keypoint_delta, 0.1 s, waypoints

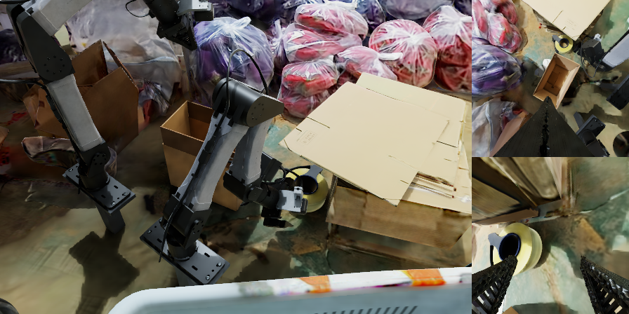R 162 838 614, 69 71 15, -23 41 -88, 94. L -107 419 790, 45 88 12, 2 12 -99, 0. Camera 929, 0 71 70, 100 0 0

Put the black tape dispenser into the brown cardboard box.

R517519527518438514557453515 L500500500500500495500499504
